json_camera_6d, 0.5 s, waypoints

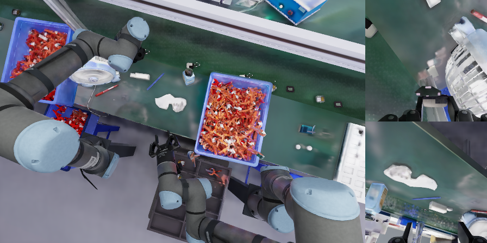R -93 61 839, -17 -71 69, -92 36 14, 60. L -331 -360 887, -58 -10 81, -57 77 -31, 35. Camera 1008, 0 -15 -99
{"right": {"position": [-0.093, 0.061, 0.839], "rotation": [0.346, 0.608, 0.714, -0.923, 0.359, 0.142], "gripper": 0.060}, "left": {"position": [-0.331, -0.360, 0.887], "rotation": [0.591, 0.636, 0.495, -0.565, 0.765, -0.308], "gripper": 0.035}}

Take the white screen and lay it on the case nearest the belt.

{"right": {"position": [-0.093, 0.061, 0.839], "rotation": [0.346, 0.607, 0.715, -0.923, 0.359, 0.142], "gripper": 0.060}, "left": {"position": [-0.293, -0.313, 0.830], "rotation": [0.558, 0.766, 0.317, -0.713, 0.639, -0.288], "gripper": 0.000}}
